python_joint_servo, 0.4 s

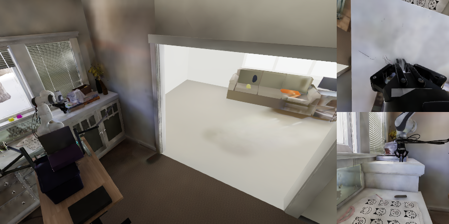R joints -18 9 -6 -115 1 123 36, 524 -236 226, -3 1 -100, 87 50 -2, 18. Camera -2008 -5 1477, 63 -58 -52, -68 -73 0
arm.servo_j([-0.318, 0.152, -0.109, -2.008, 0.020, 2.138, 0.622])
arm.gripper.move(0.018)

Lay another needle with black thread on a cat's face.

arm.servo_j([-0.313, 0.144, -0.107, -2.045, 0.015, 2.188, 0.632])
arm.gripper.move(0.000)
